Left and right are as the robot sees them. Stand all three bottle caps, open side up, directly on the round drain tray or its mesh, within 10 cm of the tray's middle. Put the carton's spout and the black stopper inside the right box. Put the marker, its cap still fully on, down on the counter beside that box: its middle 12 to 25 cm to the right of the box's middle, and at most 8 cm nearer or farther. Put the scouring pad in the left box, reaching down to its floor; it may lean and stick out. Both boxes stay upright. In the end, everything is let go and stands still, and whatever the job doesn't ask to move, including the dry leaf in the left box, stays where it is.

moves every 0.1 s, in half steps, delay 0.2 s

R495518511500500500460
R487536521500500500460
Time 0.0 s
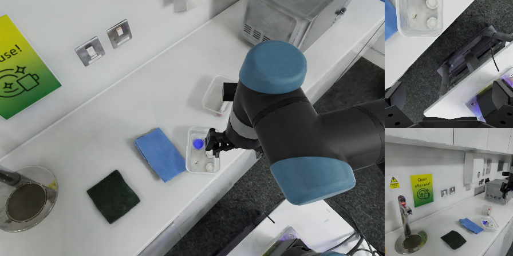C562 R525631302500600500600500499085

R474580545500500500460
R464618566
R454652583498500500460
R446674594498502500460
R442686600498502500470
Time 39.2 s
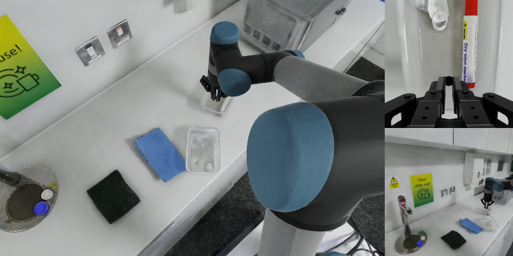C562 R520688380500600500591500458008

hold
R500518500
R500536500
R500564498
R500584498
R500582496
R500572496
R500554496
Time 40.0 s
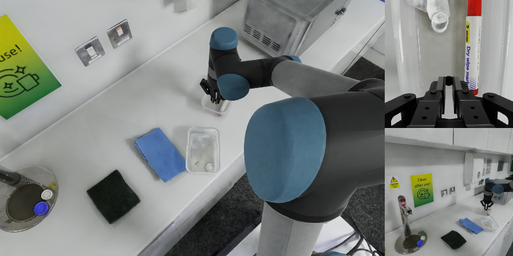C562 R520694381500600500591500458008

R500540496
R500526496
R500516496
R500510496
R500506496
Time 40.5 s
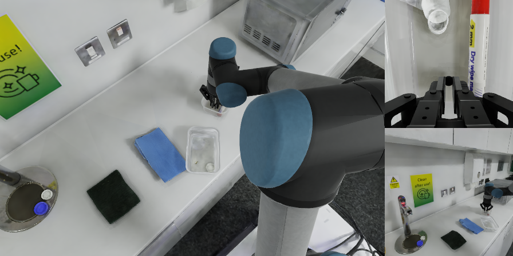C562 R520702381500600500591500458008

R500504496
hold
hold
hold
R500498500500500500514
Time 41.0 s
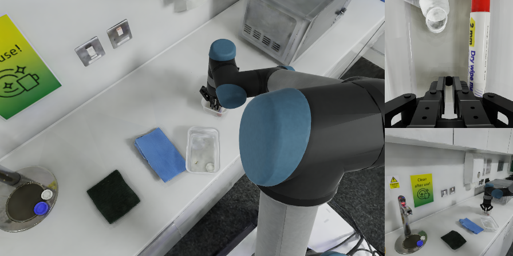C562 R520703380500600500591500458008

R500498500500500500507
R500498500500500500507
R500498502500500500507
hold
hold
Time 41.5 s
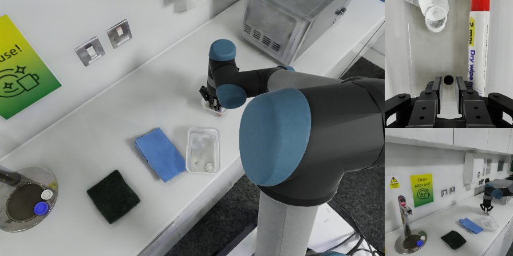C562 R520703380500600500591500458016

hold
hold
R502482502500500496507
R502466502499500492507
R520454515492500481507
R539444527488500470507
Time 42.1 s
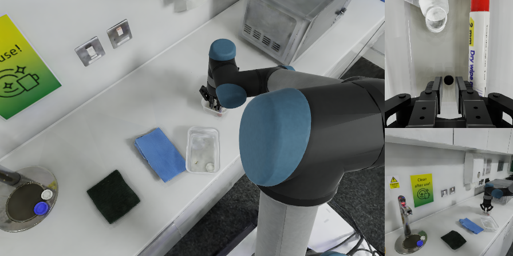C562 R520702380500600499591499458015

R554456537484502466500
R565472544484502464500
R554494535487502472500
R539510527492500481500
R524514515495500489500
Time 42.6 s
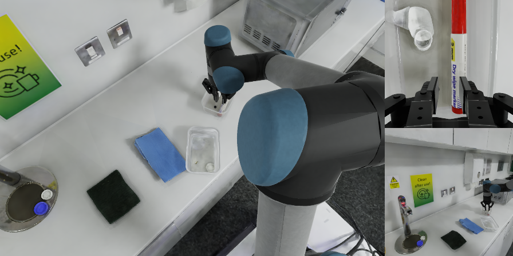C562 R526696384514599493589485458022

R513512508497500494500
R508510503
R504506502
R502504500
R502504500
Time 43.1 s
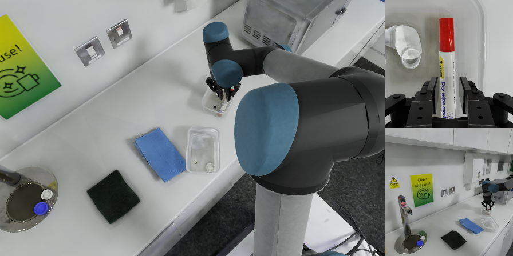C562 R530697387520597491588478459022

hold
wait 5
R500508500
R500516500500496500500
R500524500
R500530500
